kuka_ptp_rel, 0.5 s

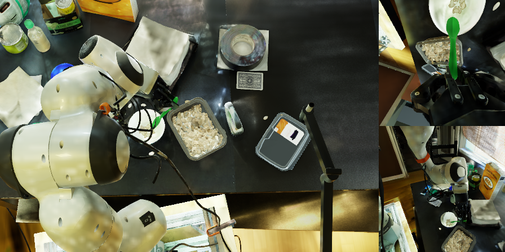R joints 27 14 -40 -142 -40 136 108, 394 -203 159, -26 -53 -81, 96 -2 -29, 22. Camera -74 -152 1450, 29 -6 -96, -22 -98 0

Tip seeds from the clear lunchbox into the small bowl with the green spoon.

PTP_REL {A1 -4.88, A2 -7.33, A3 -3.49, A4 -2.95, A5 1.45, A6 6.45, A7 -15.07}
GRIP(0.0)
